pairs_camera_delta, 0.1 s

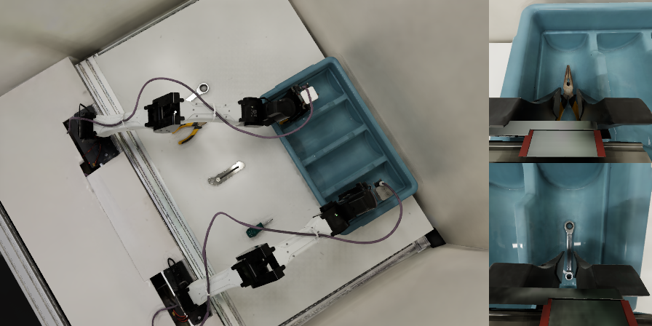R 367 110 1301, 59 -26 76, 51 85 -11, 20. L 198 -204 1332, 77 -39 50, 50 86 -10, 37. Camera 1340, 0 -12 -99

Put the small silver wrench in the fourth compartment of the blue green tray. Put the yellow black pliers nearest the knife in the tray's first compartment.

R: position x=+0 y=-1 z=-6 rotation rx=-0.1 ry=+0.0 rz=+0.0 grip=+6 | L: position x=+0 y=-1 z=-3 rotation rx=+0.0 ry=-0.1 rz=-0.5 grip=+15
